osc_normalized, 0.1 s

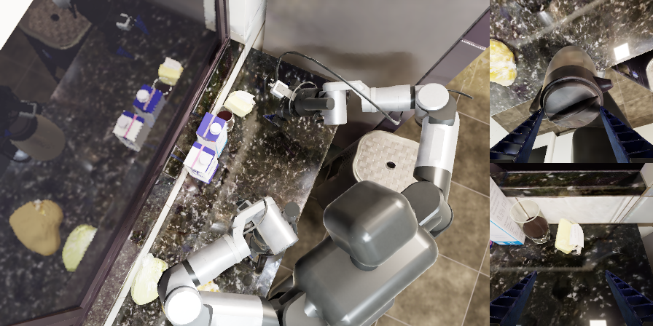R 538 -175 135, 63 33 -70, 47 -88 0, 103. L 179 126 259, -2 0 -100, 9 -100 0, 84. Camera 159 244 1541, 18 -15 -97, -61 -79 1

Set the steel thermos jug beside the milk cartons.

[0.000, 0.000, 0.000, 0.000, 0.000, 0.000, -0.99, 0.000, 0.000, 0.000, 0.000, 0.000, 0.000, 0.15]
